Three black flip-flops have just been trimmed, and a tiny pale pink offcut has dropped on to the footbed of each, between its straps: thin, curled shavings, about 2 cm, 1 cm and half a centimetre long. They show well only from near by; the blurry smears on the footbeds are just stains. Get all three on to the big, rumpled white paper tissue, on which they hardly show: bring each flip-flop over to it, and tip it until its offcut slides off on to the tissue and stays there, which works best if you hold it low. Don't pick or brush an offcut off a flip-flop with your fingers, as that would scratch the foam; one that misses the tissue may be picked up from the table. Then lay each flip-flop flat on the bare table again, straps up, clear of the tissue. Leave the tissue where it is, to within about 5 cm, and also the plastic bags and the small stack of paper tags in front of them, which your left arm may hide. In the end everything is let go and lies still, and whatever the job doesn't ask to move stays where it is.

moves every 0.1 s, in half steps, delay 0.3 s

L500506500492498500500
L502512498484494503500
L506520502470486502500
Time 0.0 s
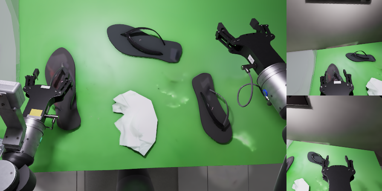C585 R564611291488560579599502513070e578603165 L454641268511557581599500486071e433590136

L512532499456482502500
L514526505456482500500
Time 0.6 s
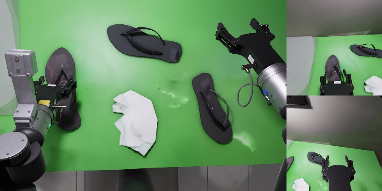C585 R564611291488560579599502513070e578603165 L454651265498586552600501501071e446600151

L494500504
hold
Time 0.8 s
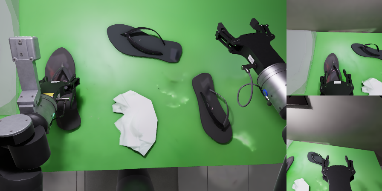C585 R564611291488560579599502513070e578603165 L456652266499589546600498505071e447601156

hold
hold
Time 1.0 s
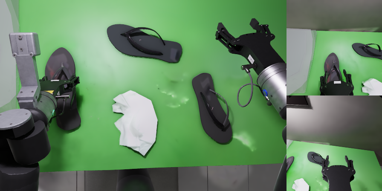C585 R564611291488560579599502513070e578603165 L455652266498589546600500505071e444602158

L496516508
L493528516
L495540512
L498546504
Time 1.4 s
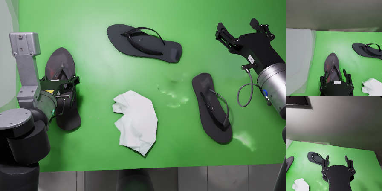C585 R564611291488560579599502513070e578603165 L455653267498589545600499505071e443602159

L500536498e466494508
L498522498e466494508
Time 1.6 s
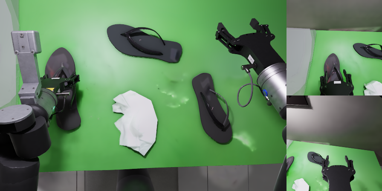C585 R564611291488560579599502513070e578603165 L454657269498589546600499505071e442602160

L496508502500500504460
L498504500500498502460
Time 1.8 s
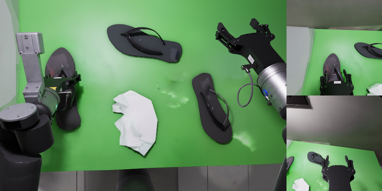C585 R564611291488560579599502513070e578603165 L455661268499589545600499505071e439601161

L500502500500500500460
L500500500500500500460
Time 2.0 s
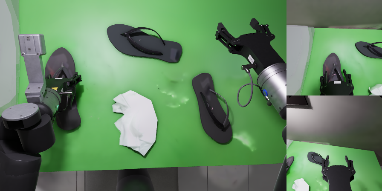C585 R564611291488560579599502513070e578603165 L454662269498589545600500505066e437601161

L500500500500500500460
hold
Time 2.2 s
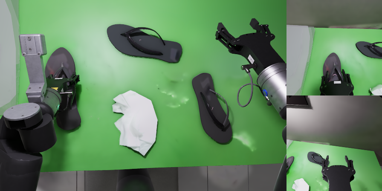C585 R564611291488560579599502513070e578603165 L454662269497589545600500505060e437601161

hold
hold
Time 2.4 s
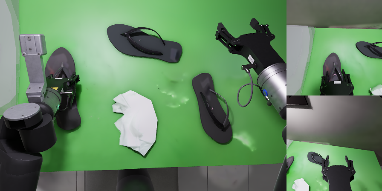C585 R564611291488560579599502513070e578603165 L454662269497589545600500505060e438601161

hold
L504486498
L506472496500502500490
L537456480502518498490
L564446461502534498490e449482485
L597458437500550496490e417472488
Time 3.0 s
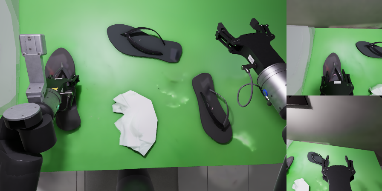C585 R564611291488560579599502513070e578603165 L455661268497589545600501505060e438601161

L612472426502558496490
L622484418500562492490
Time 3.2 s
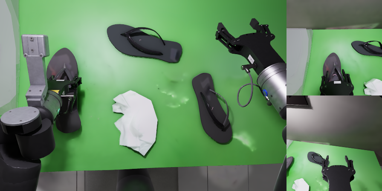C585 R564611291488560579599502513070e578603165 L462655264504589545600499493060e433599159

L622486418497564490490
L618484422495564488490e427468568
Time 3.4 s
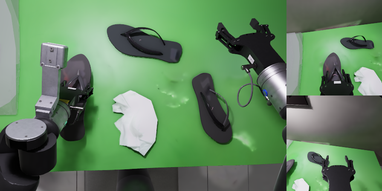C585 R564611291488560579599502513070e578603165 L473652257515589544596497473060e425596159

L618482424495562486490e442472585
L612480428493560486490
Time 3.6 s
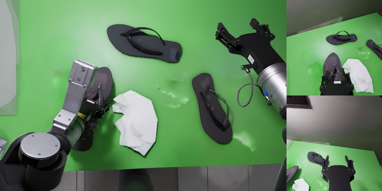C585 R564611291488560579599502513070e578603165 L486651248528589537587493452060e418593162

L612480428489560485490
L593488443489550487490
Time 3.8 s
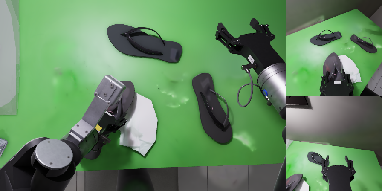C585 R564611291488560579599502513070e578603165 L499649240540588527574487434060e412591170

L574494456492540490490
L551498471494526492490e509490566
